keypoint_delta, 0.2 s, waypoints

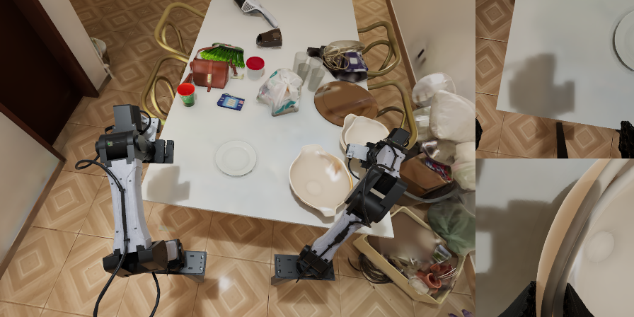R 540 881 522, 8 88 47, 25 -47 85, 19. L -243 655 399, 1 88 47, 100 0 -2, 94. Camera 961, 1 86 50, 100 -2 0

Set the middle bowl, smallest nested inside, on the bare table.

R495497500509491515499509483 L500501499500499501500498501
